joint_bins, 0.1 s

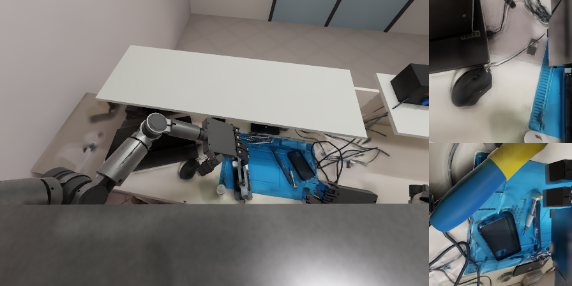R joints -75 50 104 7 -94 -124 -21, 165 -424 51, 49 -2 -87, -71 -60 -38, 63, tips -106 -40 150, -136 -105 150, -115 -126 151, -51 -80 43, -35 -101 42. L joints -115 -107 -74 52 -46 -60 -94, 306 10 143, -6 50 -87, 72 -58 -39, 163, tips -105 7 160, -199 181 114, -177 205 114, -47 84 40, -29 104 39. Torso joints 36. Base. Camera 37 0 799, 47 0 -88, 0 -100 -1

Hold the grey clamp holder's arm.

154 125 114 162 116 137 113 109 128 129 129 126 126 128 126 126 128 128 128 128 128 128 128 128 128 128 128 128 128 128 246 128 128 128 128 128 128 128 128 128 128 128 128 128 128 128 128 128 128 128
